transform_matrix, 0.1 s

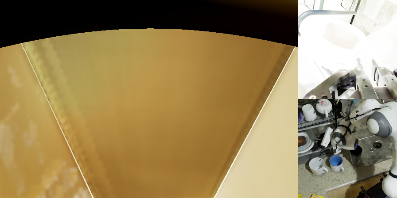R 670 165 312, 83 44 -34, 55 -77 33, 18. Camera 531 805 1510, -12 -76 -64, -99 15 0
matrix: 0.116 0.548 0.828 0.670 0.462 -0.768 0.443 0.165 0.879 0.332 -0.342 0.312; gripper: 0.018

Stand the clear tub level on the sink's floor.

matrix: 0.116 0.548 0.829 0.668 0.463 -0.768 0.443 0.165 0.879 0.332 -0.342 0.315; gripper: 0.000
